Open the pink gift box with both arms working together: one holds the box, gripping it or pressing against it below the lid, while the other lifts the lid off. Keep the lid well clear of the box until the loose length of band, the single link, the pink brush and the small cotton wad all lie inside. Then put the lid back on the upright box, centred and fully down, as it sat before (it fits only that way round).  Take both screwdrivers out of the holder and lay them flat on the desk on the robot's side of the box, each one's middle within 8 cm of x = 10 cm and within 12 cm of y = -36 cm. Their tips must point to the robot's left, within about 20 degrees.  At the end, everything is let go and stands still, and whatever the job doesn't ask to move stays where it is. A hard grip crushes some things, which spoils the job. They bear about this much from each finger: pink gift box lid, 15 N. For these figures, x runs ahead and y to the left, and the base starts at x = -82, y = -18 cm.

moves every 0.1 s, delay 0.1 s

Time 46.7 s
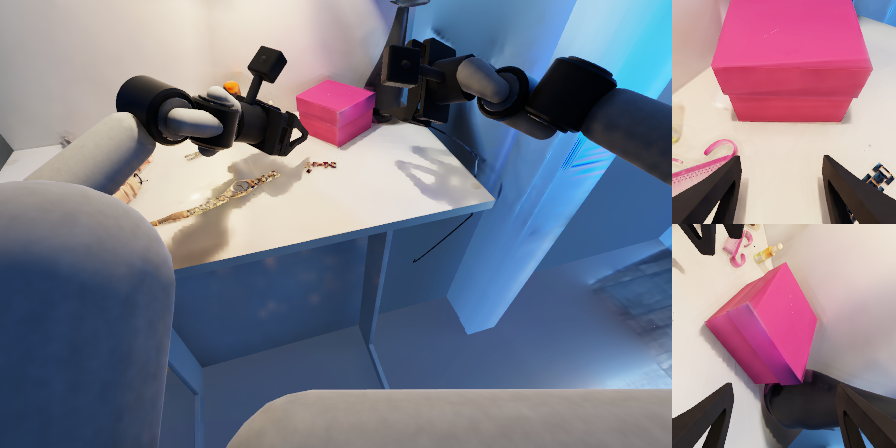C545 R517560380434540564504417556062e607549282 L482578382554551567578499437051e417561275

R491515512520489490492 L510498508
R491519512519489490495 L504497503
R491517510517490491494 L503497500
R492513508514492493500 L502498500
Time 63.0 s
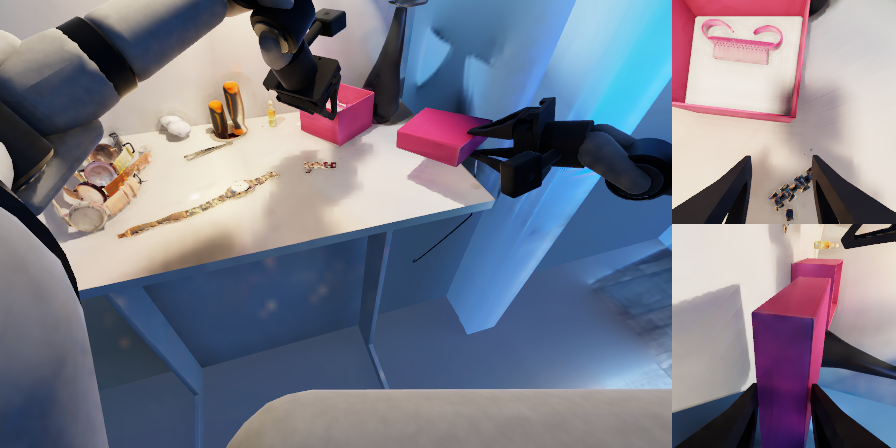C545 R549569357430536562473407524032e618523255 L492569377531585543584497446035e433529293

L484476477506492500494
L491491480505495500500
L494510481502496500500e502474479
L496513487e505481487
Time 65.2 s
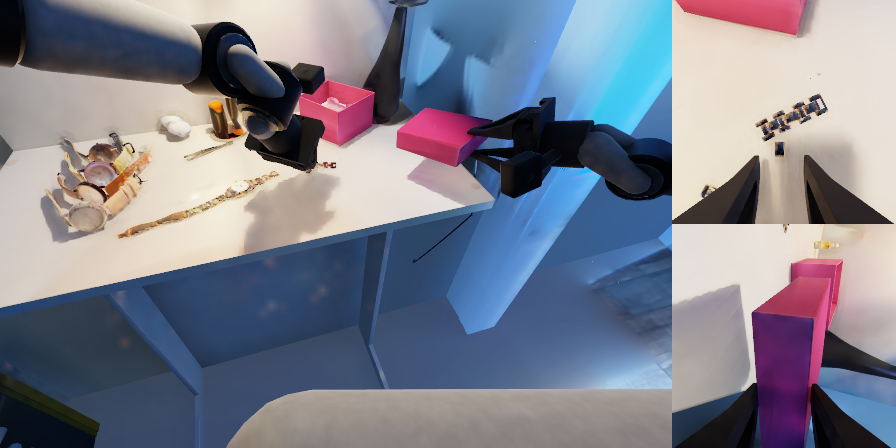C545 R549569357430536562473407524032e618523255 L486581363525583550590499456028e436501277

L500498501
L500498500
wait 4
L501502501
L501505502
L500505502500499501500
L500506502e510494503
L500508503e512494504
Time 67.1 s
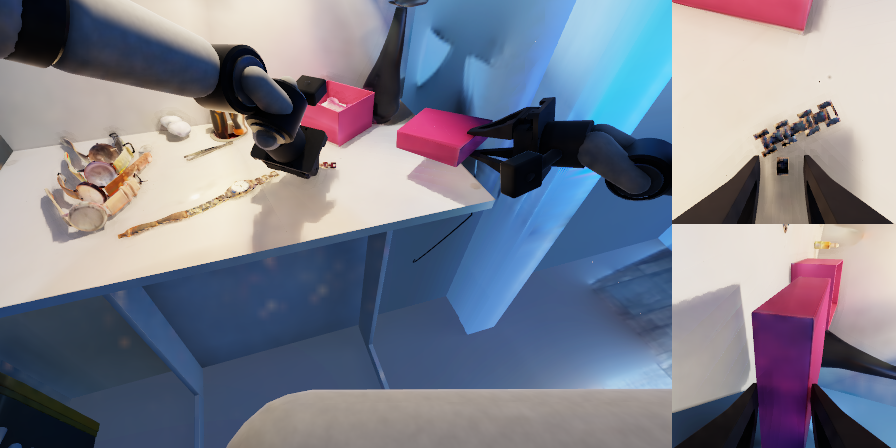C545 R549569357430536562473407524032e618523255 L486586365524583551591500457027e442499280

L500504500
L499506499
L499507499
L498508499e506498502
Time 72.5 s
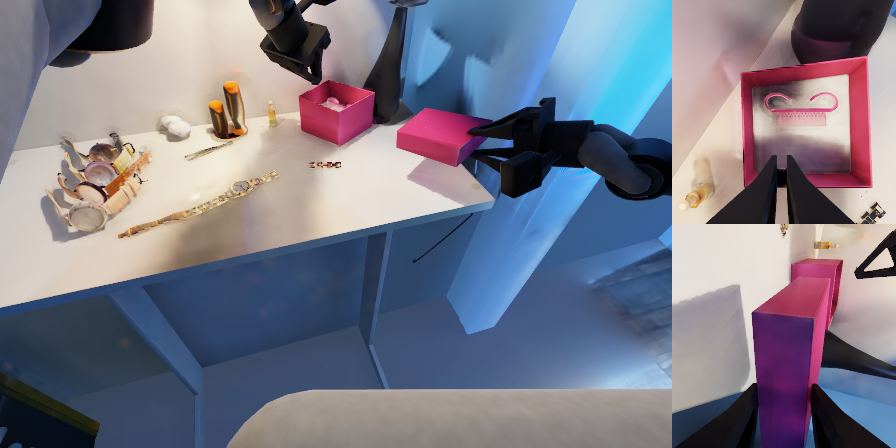C545 R549569357430536562473407524032e618523255 L491563400534585541576501435006e467504295

L517517500497501503500
L513515498497500503500
L508510499
L504510499
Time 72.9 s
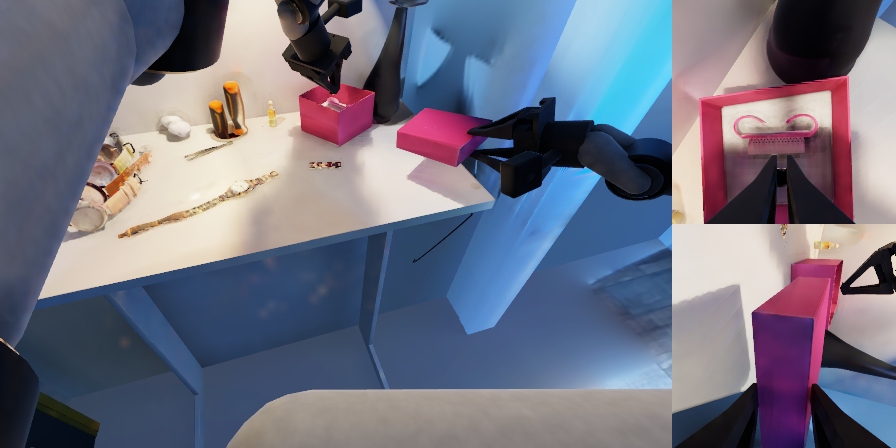C545 R549569357430536562473407524032e618523255 L499568400534586537575499434006e474507298

L502510499499500502500
L502510499
L504511499
L504510499499500502500
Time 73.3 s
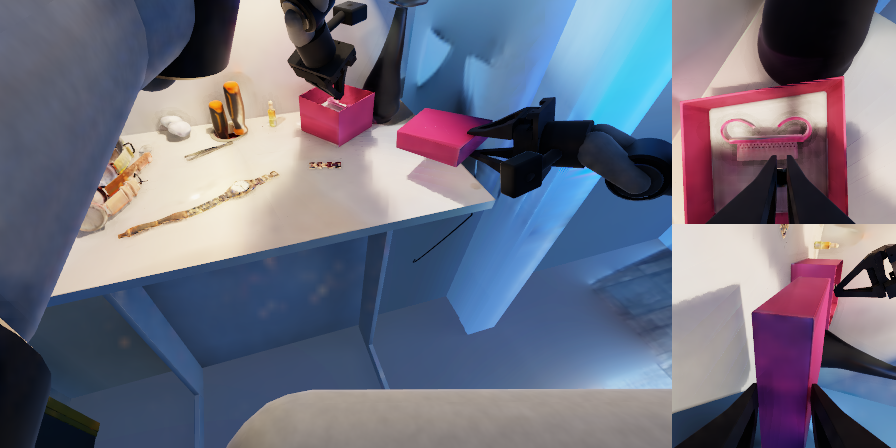C545 R549569357430536562473407524032e618523255 L500570399533587537575500434006e475508299

L502508500
L502508500499500501514
L498508501500500501512
L497506501500500501508
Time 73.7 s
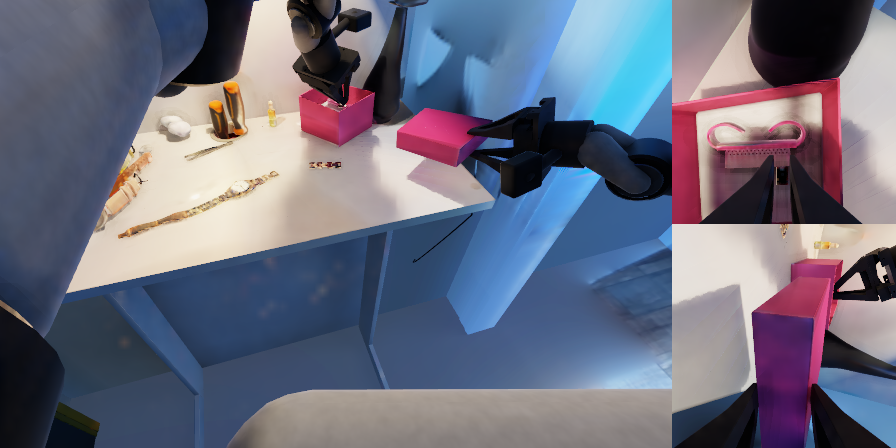C545 R549569357430536562473407524032e618523255 L501573399533588536575499434013e476509299

L498504501
L498503501
L498503500
L498503500
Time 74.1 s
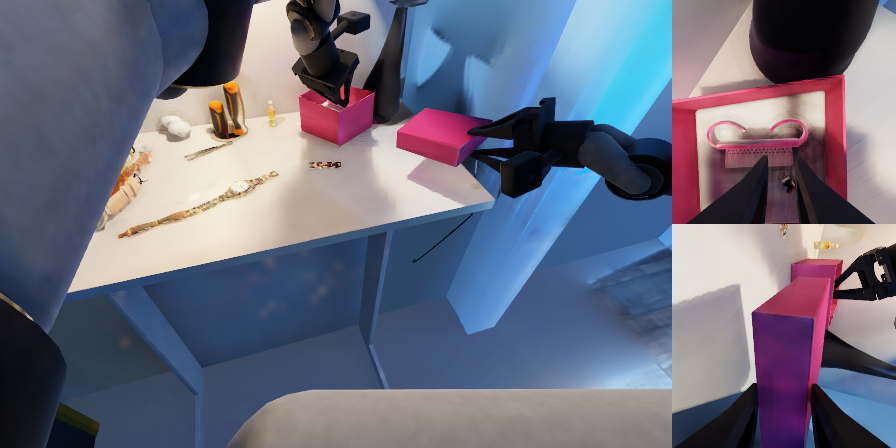C545 R549569357430536562473407524032e618523255 L501573399532588535575499434017e476510299

L498502501
hold
hold
hold
hold
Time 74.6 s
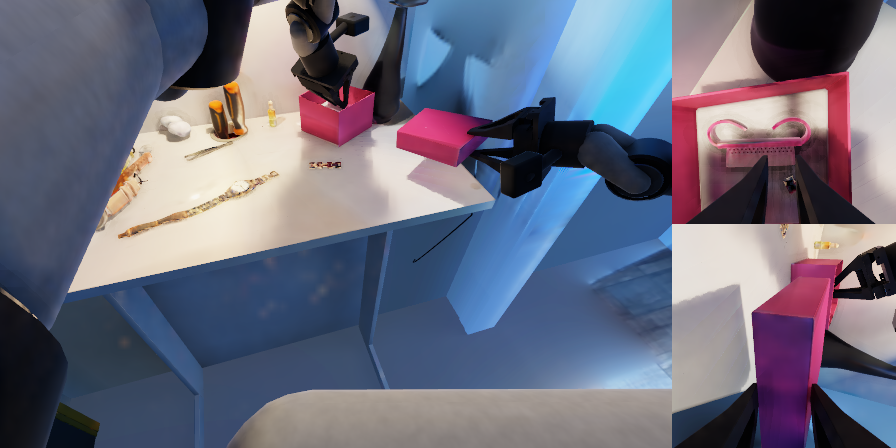C545 R549569357430536562473407524032e618523255 L501574399532588535575499434017e475510299

L498491499
L496483497
L485473497
L477465498
L480477490501509500500
L489492481501518498500
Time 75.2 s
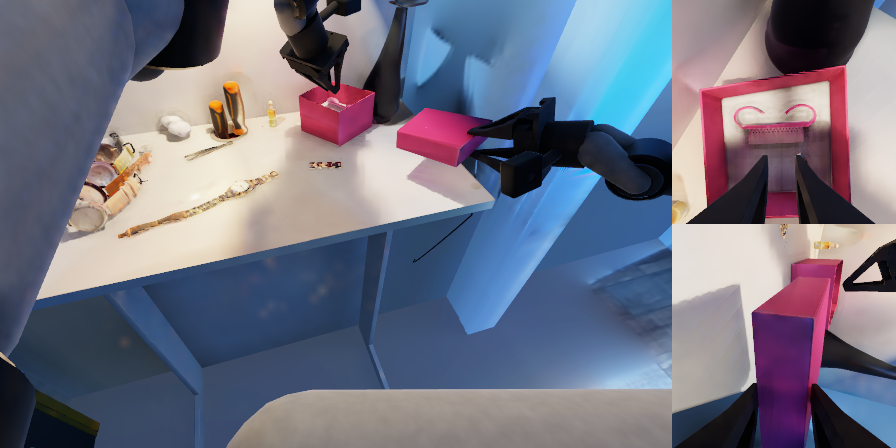C545 R549569357430536562473407524032e618523255 L497567399533588535574499433017e474507297

L494501475501523497506
L494503475501524497506
L495503474501524497507
L497502474502523497500e471498489
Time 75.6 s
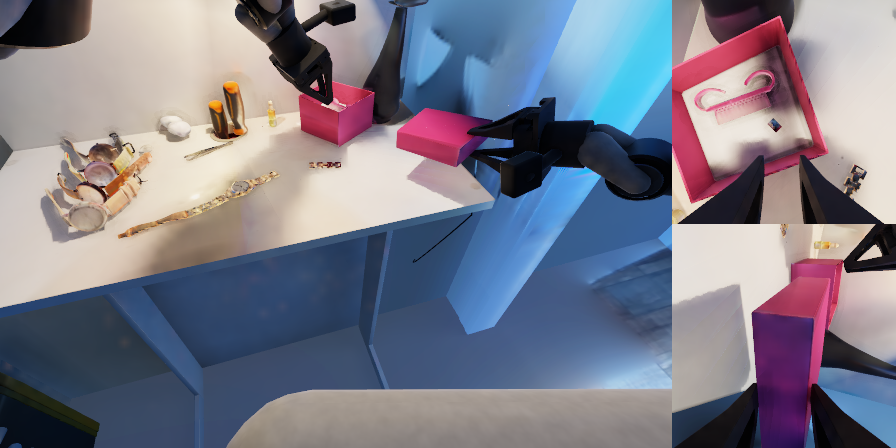C545 R549569357430536562473407524032e618523255 L494567389546585523546499411023e459502292

L497509473501521497500e472501491
L497513473500519497500
L496525471499516498500
L497528471499514498500
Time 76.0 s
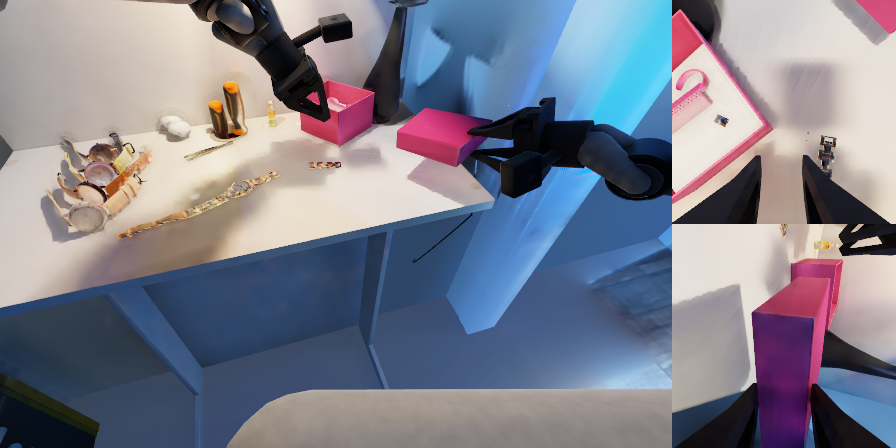C545 R549569357430536562473407524032e618523255 L494571378555583511517501402026e450502288

L498522477500510499500
L497515484500507499500
L499505492500504500500
L499501497
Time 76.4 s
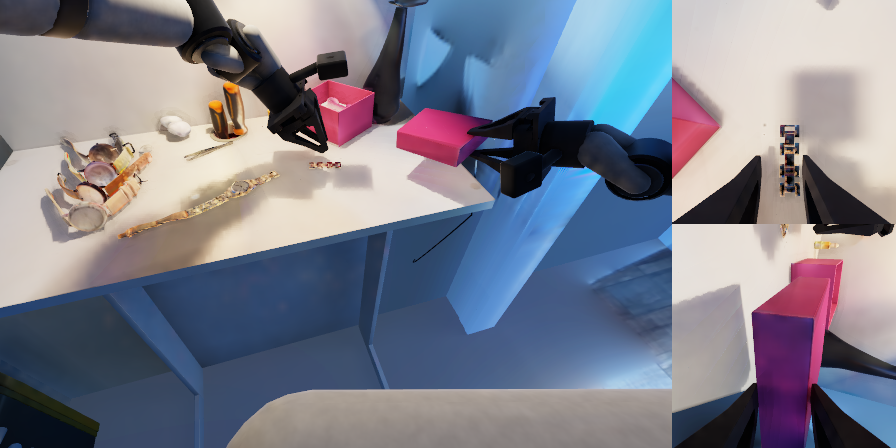C545 R549569357430536562473407524032e618523255 L493579370557582503504501400026e445504287

L500500498
L500500498
L500499498
L500499498
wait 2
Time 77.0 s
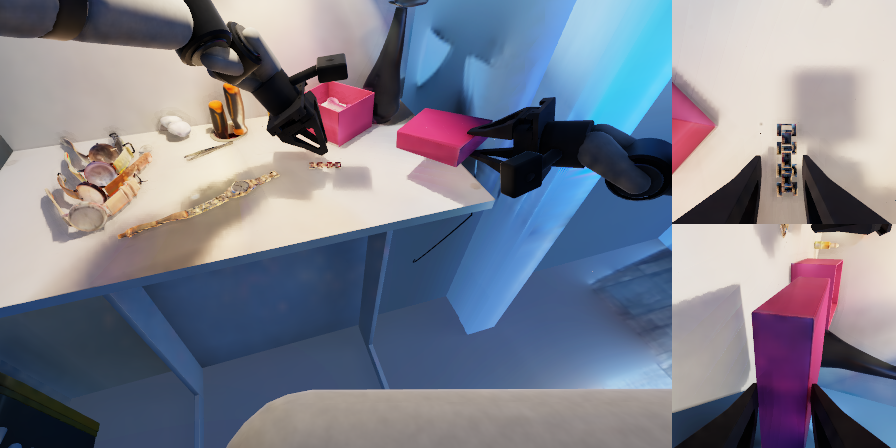C545 R549569357430536562473407524032e618523255 L493579370557582502503501400026e445504287

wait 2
L500502499
L500505498499500499500
L500505498
L500505499
L502506499
L502506499
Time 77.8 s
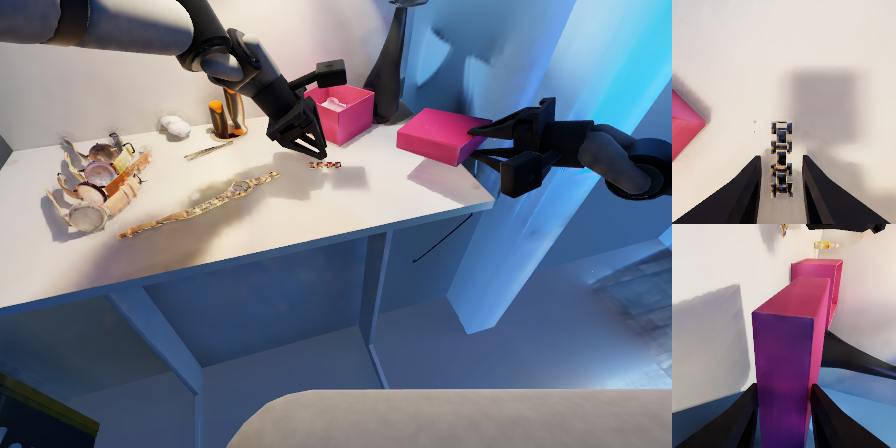C545 R549569357430536562473407524032e618523255 L493581369557582501503500400026e445505287

L503506499
L505506500
L505505500
L505505500
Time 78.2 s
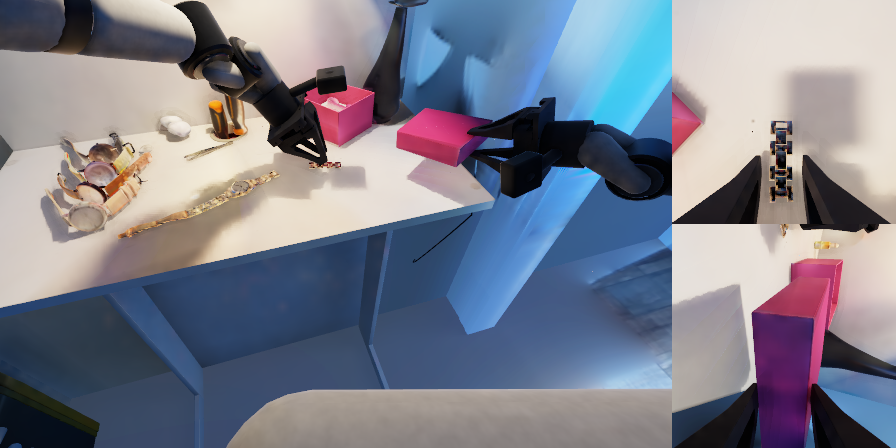C545 R549569357430536562473407524032e618523255 L493583369557582502504500400026e445506287

L503505500
L502506500
L502506500
L502505501
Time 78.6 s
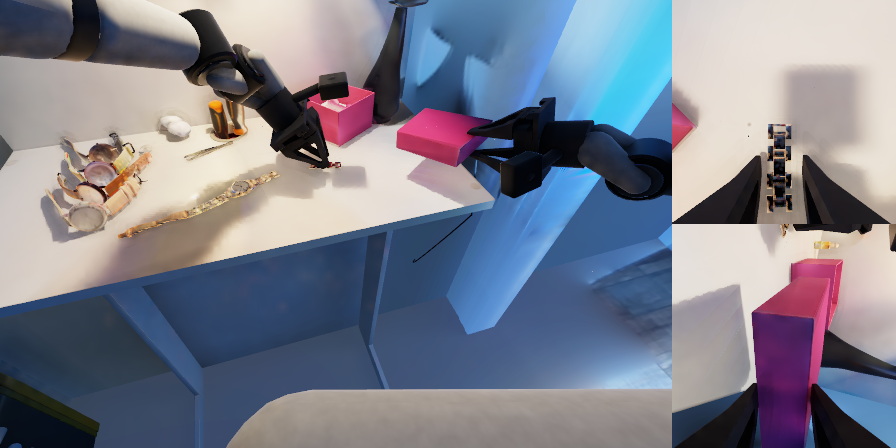C545 R549569357430536562473407524032e618523255 L494585369557582501503499400026e445506288

L502504501
L502504501
L501506500
L501507500
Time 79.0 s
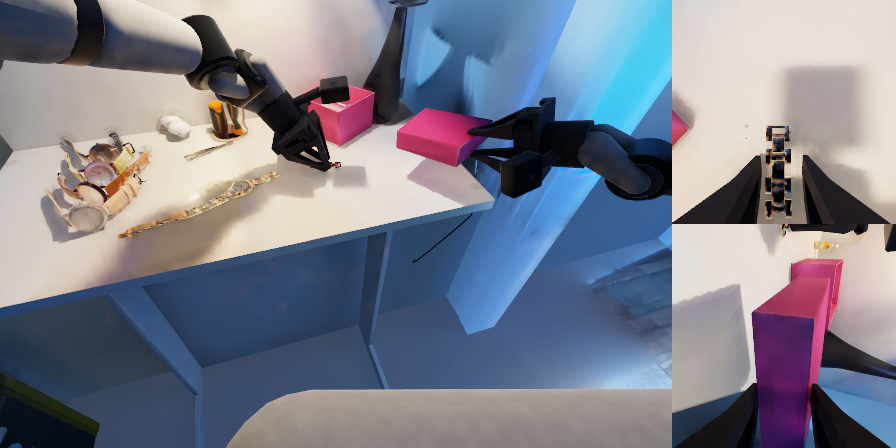C545 R549569357430536562473407524032e618523255 L494587369557582501503500400026e445507288

L500500500
hold
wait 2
L500500501500500500495
L500500500500500500495
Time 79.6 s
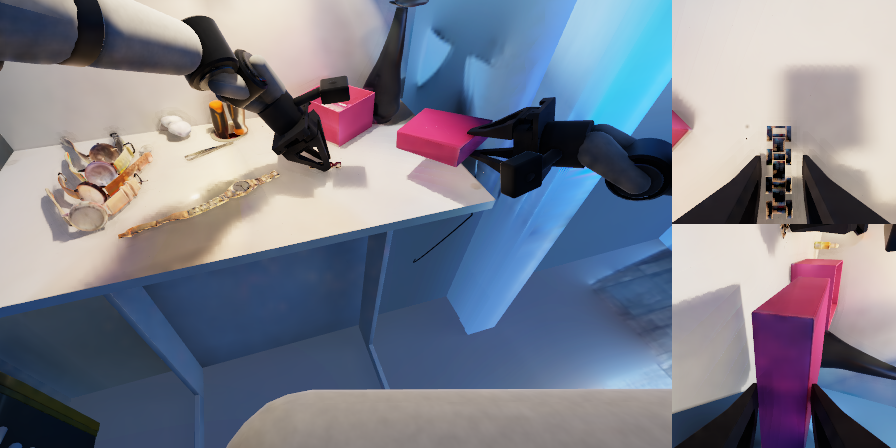C545 R549569357430536562473407524032e618523255 L495587369557582502503500400025e445507288

L501500500500500500490
L500500500500500500490
L500500500500500500491
L500500500500500500492
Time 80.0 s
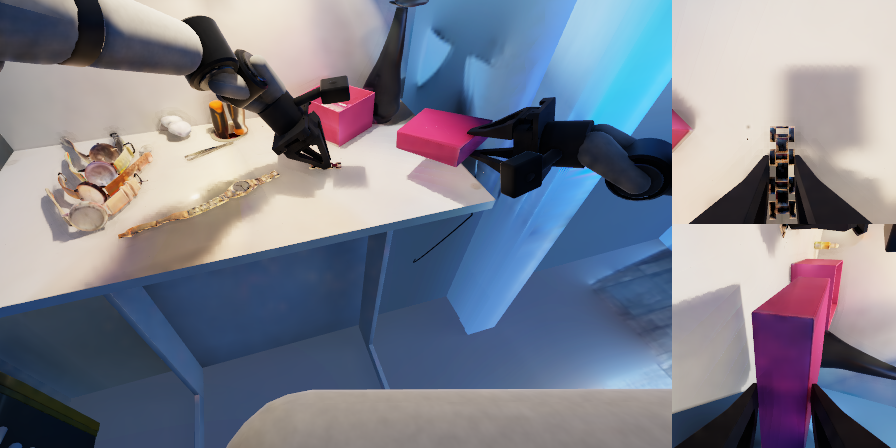C545 R549569357430536562473407524032e618523255 L495587369557582502503500400015e445507288

L500500500500500500495
L500500500500500500495
L500500500500500500505
hold
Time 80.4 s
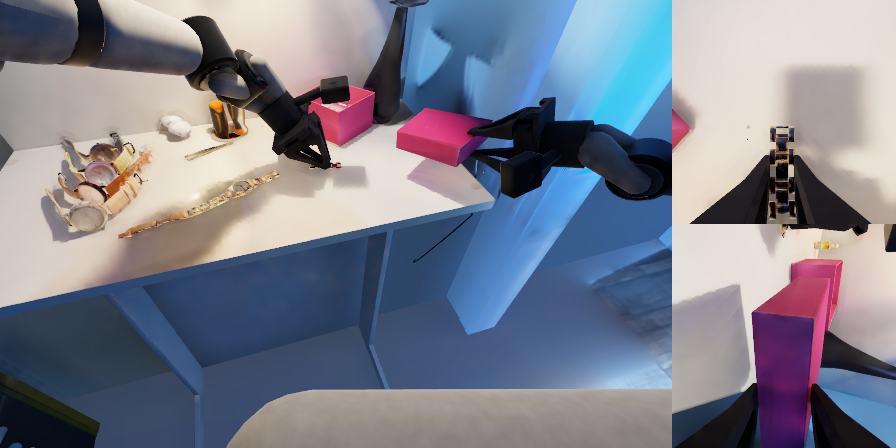C545 R549569357430536562473407524032e618523255 L495587369557582502503500400015e445507288

L500494499
L500488499
L499477501
L500469501
L500467503
L501470502
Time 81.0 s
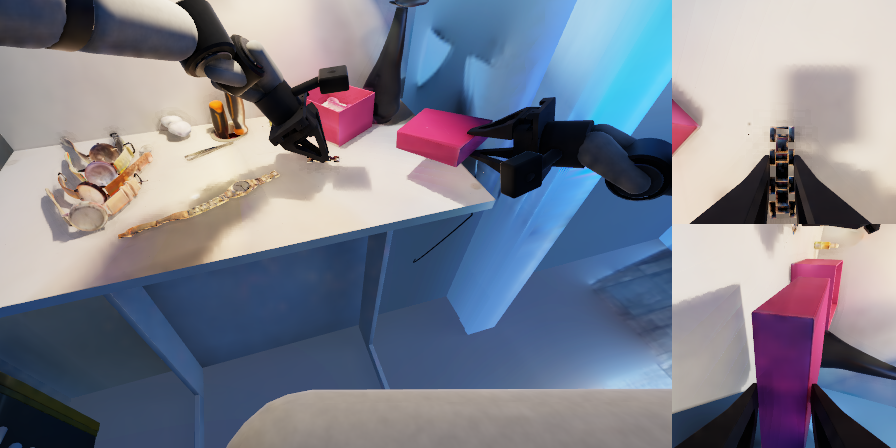C545 R549569357430536562473407524032e618523255 L494581368557582501503499400015e445505287

L501481502
L501489501
L501493501
L501493501
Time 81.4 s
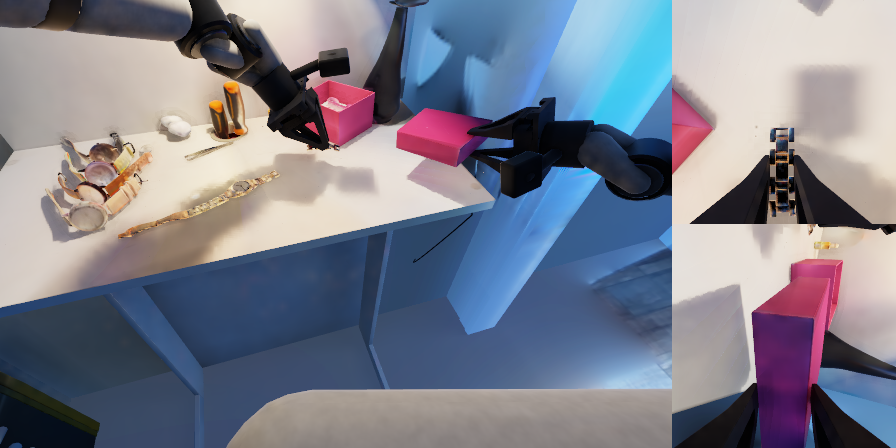C545 R549569357430536562473407524032e618523255 L494577369557582501503500400015e445503286

L501493501
L501493501
L500494501
L500495500
L500497500
L501498500
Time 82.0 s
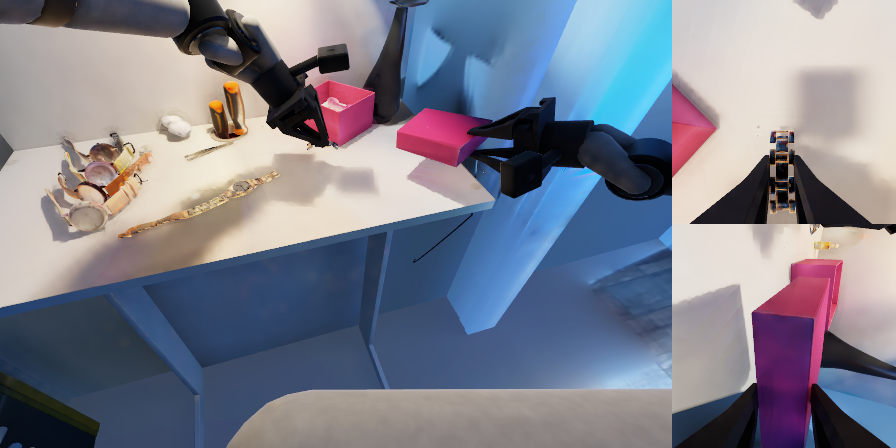C545 R549569357430536562473407524032e618523255 L494576369557582502503500400015e445502285

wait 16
L497494507500493499500
L494490513501486498500
L491483521503479497500
L488480526503474496500
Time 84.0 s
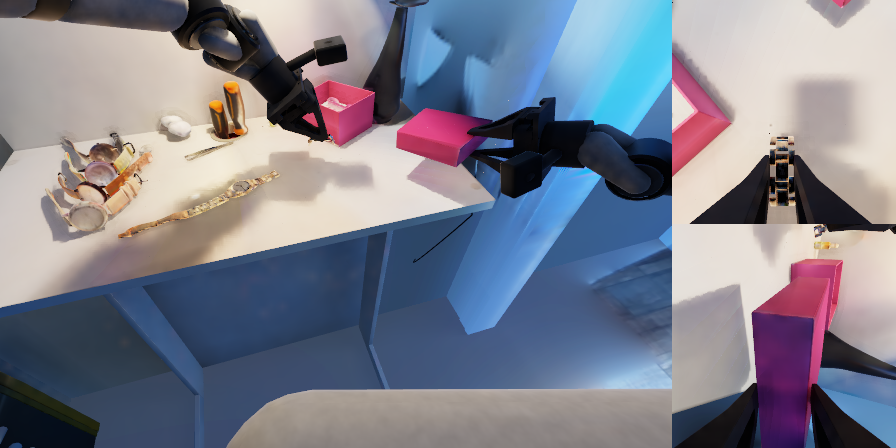C545 R549569357430536562473407524032e618523255 L493573372558581510517500401015e445501285

L487479527503473495500
L487479526502473496500
L486480526502472496500
L487479527503473496500e498502503
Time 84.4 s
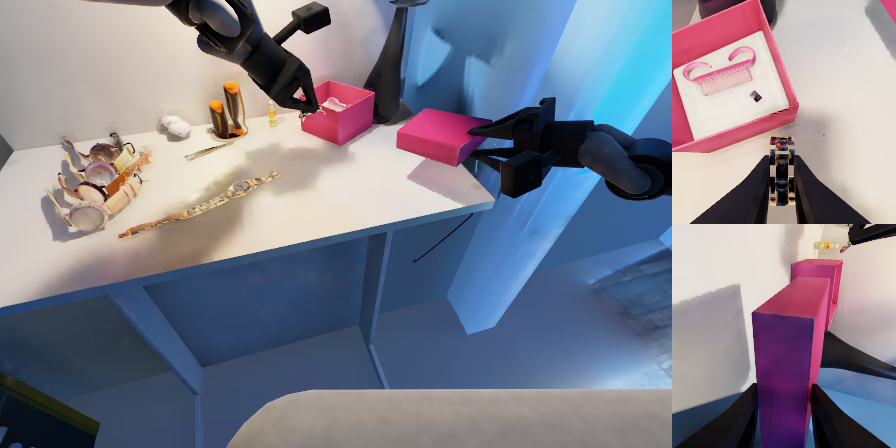C545 R549569357430536562473407524032e618523255 L488566382554577534554500416015e445500284

L496486530502480497500e505507512
L505494531501486497500
L515510531499493499500
L527512532
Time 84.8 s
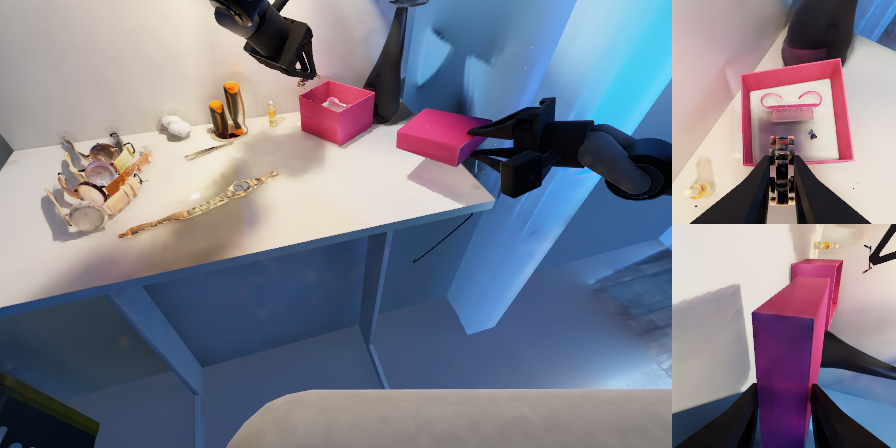C545 R549569357430536562473407524032e618523255 L487558394546573551573501432015e447501286

L520521522494501505500
L509534509488501510500
L503534503489500509500
L503529502493500506500
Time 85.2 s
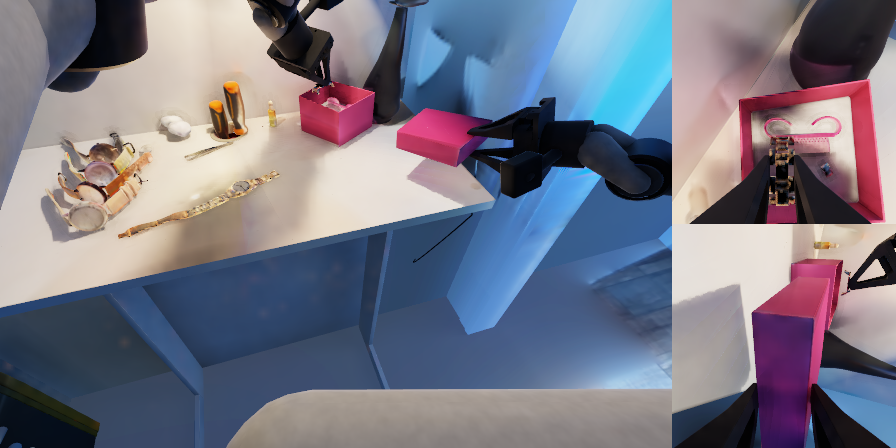C545 R549569357430536562473407524032e618523255 L493566403539581544575500433015e463508297

L502518501497500503514
L499510500499500501511
L497504500499500500507
L496503501
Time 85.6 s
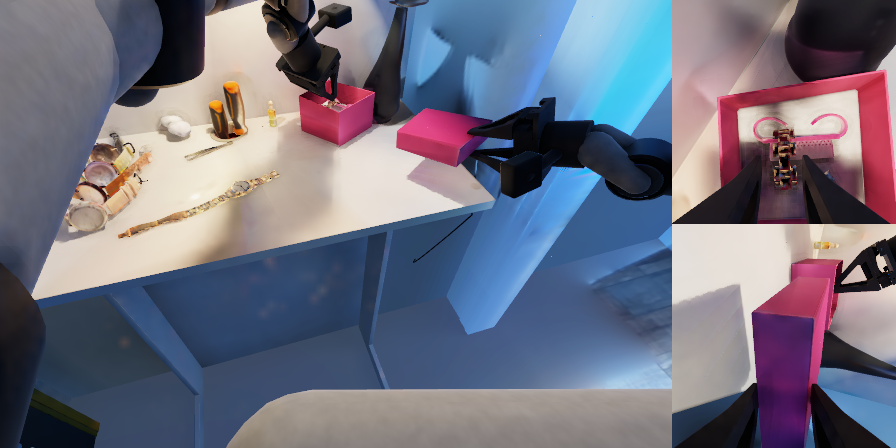C545 R549569357430536562473407524032e618523255 L495572403536584540574500433025e469511300

L497503501
L498502500e495501501
L498502500e495501501
L496504500
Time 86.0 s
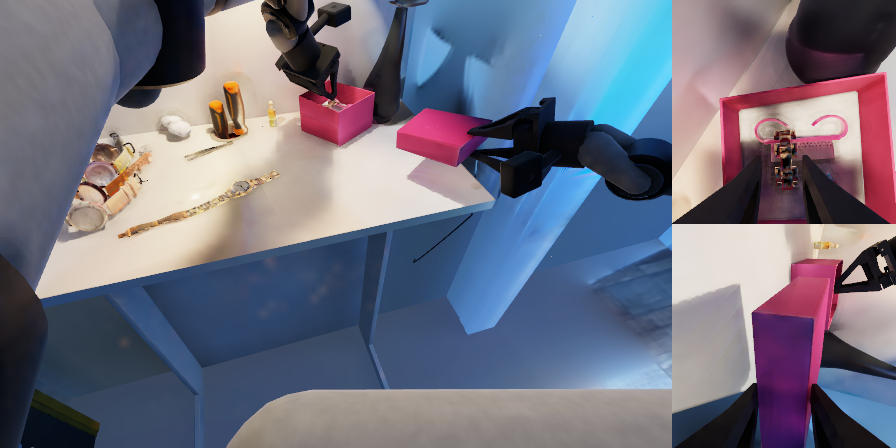C545 R549569357430536562473407524032e618523255 L495571404537584540574499433025e469511300

L496503500
hold
hold
hold
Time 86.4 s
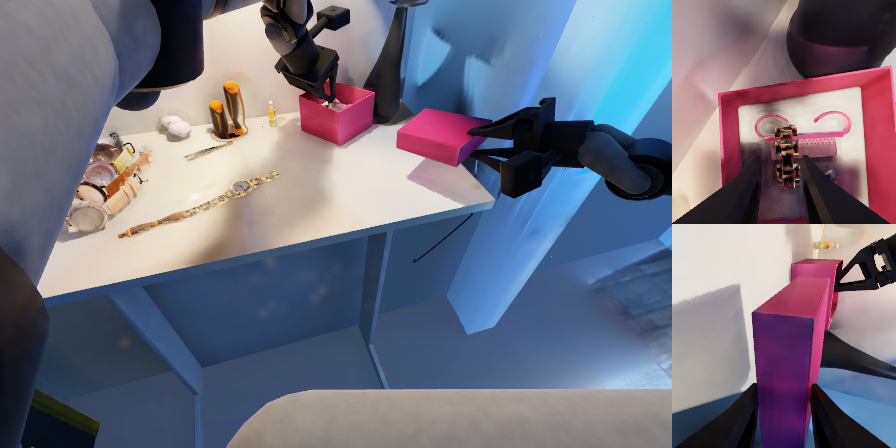C545 R549569357430536562473407524032e618523255 L494573403537584540574499433025e468511300

hold
hold
hold
hold
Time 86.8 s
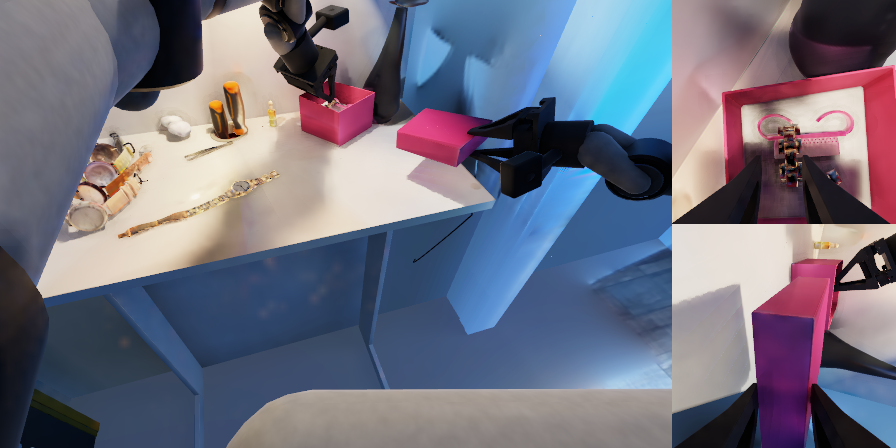C545 R549569357430536562473407524032e618523255 L494572404537584540574500433025e468511300

L498490497
L496481495
L484473489501497501500
L476468484501495502500
L458480481501489504506
